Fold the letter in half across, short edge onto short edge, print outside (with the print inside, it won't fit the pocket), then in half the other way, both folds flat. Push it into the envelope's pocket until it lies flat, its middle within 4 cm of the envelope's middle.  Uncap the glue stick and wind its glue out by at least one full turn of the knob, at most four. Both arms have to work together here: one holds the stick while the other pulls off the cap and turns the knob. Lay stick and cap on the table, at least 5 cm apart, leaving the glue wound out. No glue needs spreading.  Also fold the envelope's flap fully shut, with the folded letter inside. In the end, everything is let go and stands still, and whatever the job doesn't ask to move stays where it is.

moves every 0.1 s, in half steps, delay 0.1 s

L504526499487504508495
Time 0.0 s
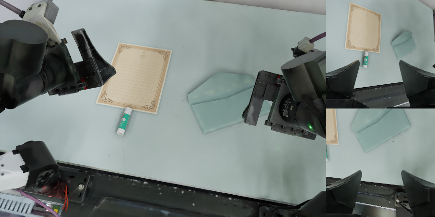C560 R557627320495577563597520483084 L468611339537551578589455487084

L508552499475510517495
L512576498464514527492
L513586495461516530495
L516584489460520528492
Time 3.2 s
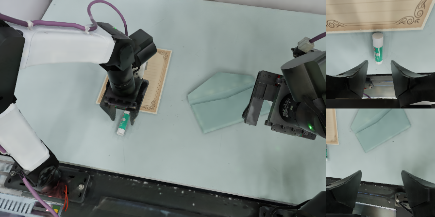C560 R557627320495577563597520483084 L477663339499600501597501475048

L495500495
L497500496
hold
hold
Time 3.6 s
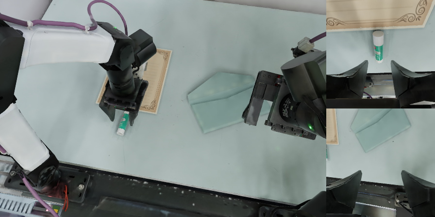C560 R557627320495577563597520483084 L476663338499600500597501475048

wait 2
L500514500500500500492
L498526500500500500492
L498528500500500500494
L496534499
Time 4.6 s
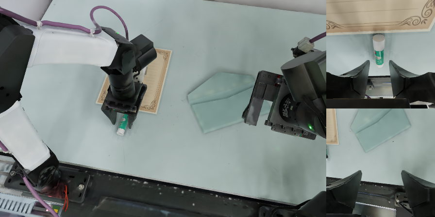C560 R557627320495577563597520483084 L476667337497600499597502474040

L498528500
L496532499
L496528499
L496520499
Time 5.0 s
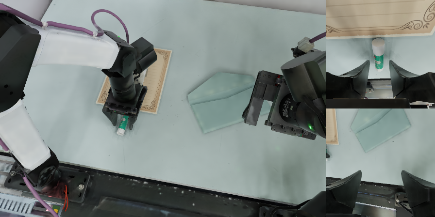C560 R557627320495577563597520483084 L476669338498600499597502474040

L498514498
L496512499
L495512497
L495512497
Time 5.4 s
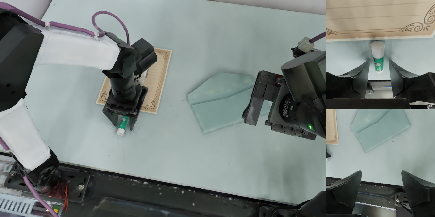C560 R557627320495577563597520483084 L476670338498600499597502474040

L495510497
L498506500
L498506500
L498506500
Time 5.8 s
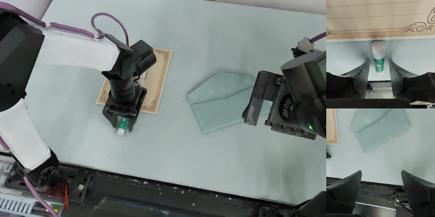C560 R557627320495577563597520483084 L476671337498600499597501475040

L498504500
L498504500
L498504500
L498504500
L498504500
L500504500
L500504500
L500504500502500500460
L500504500502500500460
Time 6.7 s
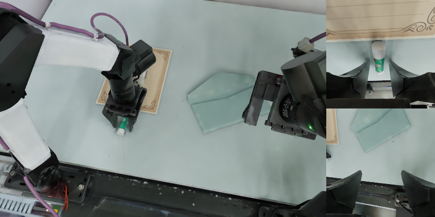C560 R557627320495577563597520483084 L476671337499600499597500475026

L498504500502500502474
L498504500500500502482
L496504501500500502482
L496504501500500502482
R487502507499504514500 L498476502
R474504511497510529500 L500446502502502500490
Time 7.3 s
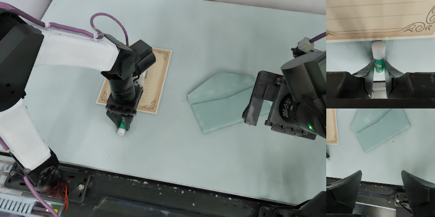C560 R557628320495577563597520483084 L476671337499600499597500475019

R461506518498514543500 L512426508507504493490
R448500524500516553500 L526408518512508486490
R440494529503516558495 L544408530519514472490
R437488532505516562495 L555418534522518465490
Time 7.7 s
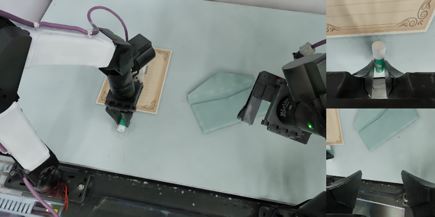C560 R554631320488579560592532476084 L477665339502600502596498473012

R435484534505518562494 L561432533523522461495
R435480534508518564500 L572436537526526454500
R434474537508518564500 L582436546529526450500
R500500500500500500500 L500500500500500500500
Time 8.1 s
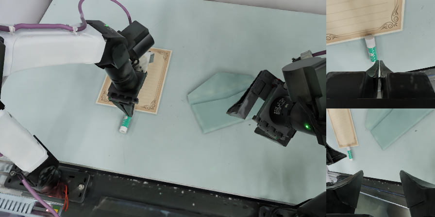C560 R548634323475576560579552467078 L483659342517598510593487464000

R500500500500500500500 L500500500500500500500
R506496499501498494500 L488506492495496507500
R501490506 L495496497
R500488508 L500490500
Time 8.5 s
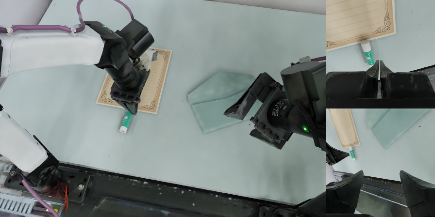C560 R547636322473577558577554464078 L485659343521597510591484462000

R499488506 L500490500
R497488507 L489496494494494511524
R497488507 L478500490489490518524
R499488506 L473504487486488525520
R500488508 L480498493492490520500
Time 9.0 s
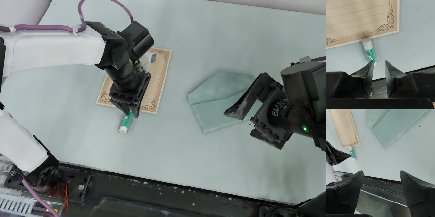C560 R547636322473577558577554464078 L483660341516598507592487464023

R500488508 L487490498495490517523
R499488506 L488488500495490515524
R499490506 L488490500495490515518
R499494504 L485492497493490518500
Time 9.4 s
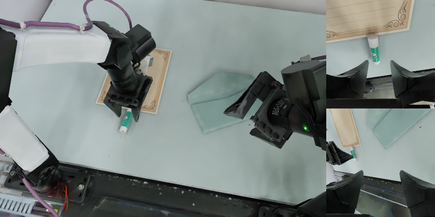C560 R547635323473576559576554465078 L480662341508600504595493468046

R500498502 L485492495493490518500
R498498502 L487490498495490515500
L494488501496492511500
L496486503499496506500
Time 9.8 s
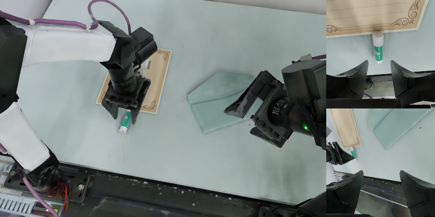C560 R547635323474576559576554465078 L478663339501600500596499472047

L501484504
L503484504
L503484504
L503484504
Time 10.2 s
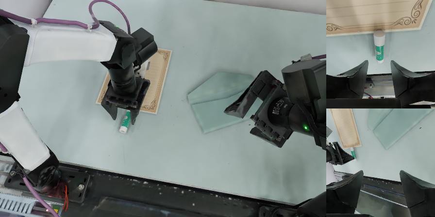C560 R547635323474576559576554465078 L477663339500600500596500472047

L501486506
L501490504
L498494500
hold
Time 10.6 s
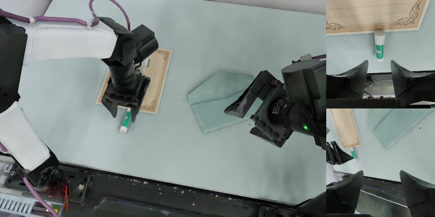C560 R547634323474576560576554465078 L477661340499600500596501473047

hold
hold
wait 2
L502514500500500500493
L504526497500500500493
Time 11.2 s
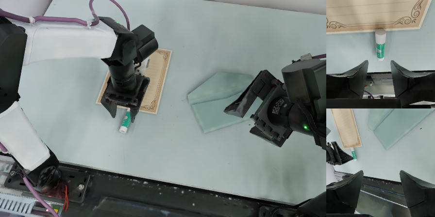C560 R547634323473576560576554465078 L477661340499600500596501473046

L504530497500502500494
L501538496
L499542492
L497542493
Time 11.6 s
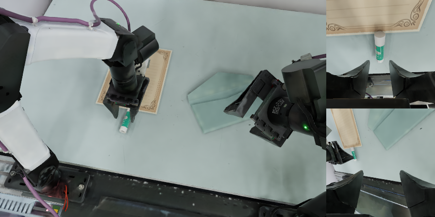C560 R547634323473576560576554465078 L477663340499600500596501474040

L497536493
L499534494
L497536494
L497538493
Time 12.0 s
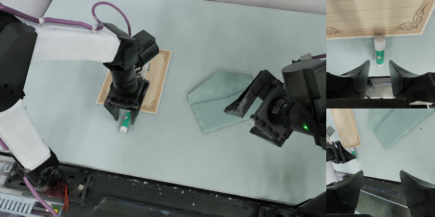C560 R547634323473576560576554465078 L478666340499600500596501474040

L497534493
L497528493
L497522493
L494520491
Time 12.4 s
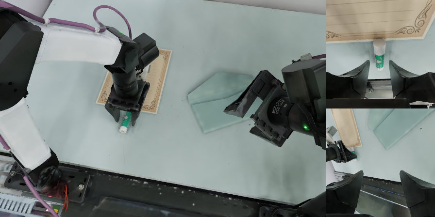C560 R547634323473576560576554465078 L478668340499600500596501474040

L494520491
L494520491
L494516491
L497510494
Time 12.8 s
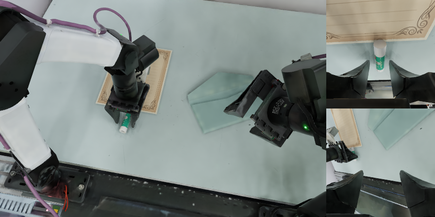C560 R547634323473576560576554465078 L477669339498600500596502473040

hold
hold
hold
hold
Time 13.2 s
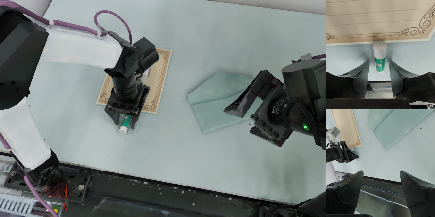C560 R547634323473576560576554465078 L477670339498600500596502473040

hold
R500500500500500500489 L502502500
R500500500500500500489 L502504502
R500500500500500500492 L502504502
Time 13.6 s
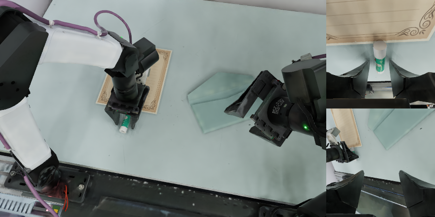C560 R547634323473576560576554465071 L477670339498600499596502473040

L502502502
L503500504500500500460
L503500504500500500460
L503500504500500500474
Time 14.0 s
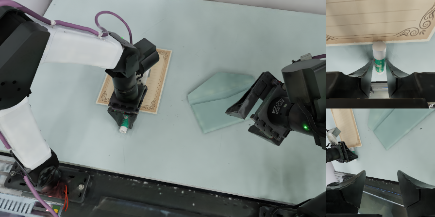C560 R547634323473576560576554465067 L477671339498600499596501473019

L501500504500500500482
L501500504500500500482
L501500504500500500482
L503470504
L505442505502500498490
R487500507501506516500 L516424511506504491490
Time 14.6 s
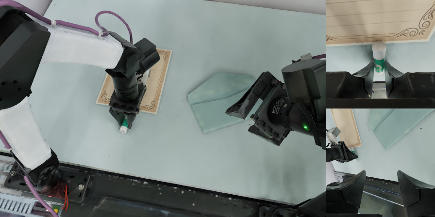C560 R547634323473576560576554465067 L478670340498600499596502473019

R472498513500510533500 L521414512511508484490
R457498518499514547500 L532416516517514472490
R448506518496516556500 L544422520520518464490
R444506517495516560500 L557432524523522457490
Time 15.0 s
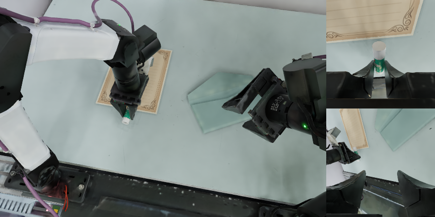C560 R544633326468571563568563464067 L480662342504600504595498470019

R442502519496518564500 L569440530525524451490
R441496521498518565500 L578440536528524444490
R441494521498518565500 L583440539530526442490
R441492521498518565500 L580442536530526442490
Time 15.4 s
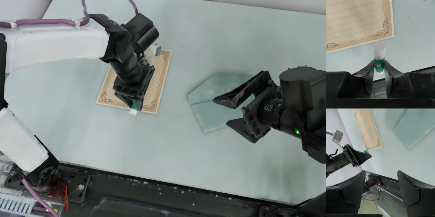C560 R537634330456560567543579457067 L488655347524596514589484458019

R437490520498516565500 L580444534530528442490
R437488520500514563500 L578442536530528442490
R441486521500514563500 L579436540531528439490
R448488524500512555500 L581432542533528439490
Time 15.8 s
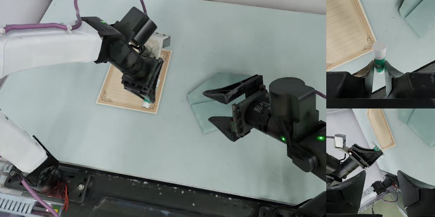C560 R529635333449550570521586454067 L496652350542589519581472448019

R456488527502510544500 L576430539533526439490
R469486520504508532500 L565434531529522448490
R473488519504506524500 L547440522547544469490
R478496514503504516500 L533446514563562486490
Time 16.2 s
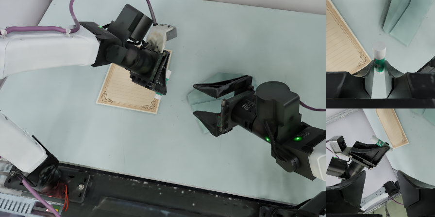C560 R523634338444539573502589454067 L504649355561576523568464436019

R480508514500502512500 L524452508573572499490
R485506507500500508500 L519456503558556497490
R485498507501500508500 L516460501555552498490
R485492507503498507500 L513462504553548498490
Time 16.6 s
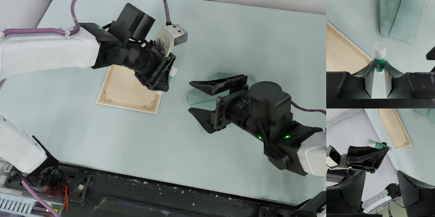C560 R521637340444539573499588453067 L506648356564573523548485413019

R481496510503498506500 L511464504555548500490
R479496510501498506500 L513464504555550500490
R480492512503498507500 L513462506557548502490
R483488507503498507500 L511462506546540497490
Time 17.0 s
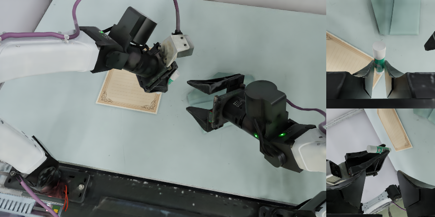C560 R520638342444539573500588453067 L506648356565572523530503405019

R486488503503498507500 L511462506568560506490
R490486500501498506500 L511462506590582512490
R489486498501498506500 L511464506612604520490
R491490498 L514462508622614524490
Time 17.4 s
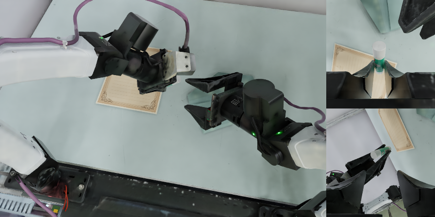C560 R519638343444538574499589454067 L505648355565572523500530405019

R491494496 L515458514594586515490
R493494495 L519456515566556504490
R493496495 L519454513537530493490
R497498496 L518458509524516489490
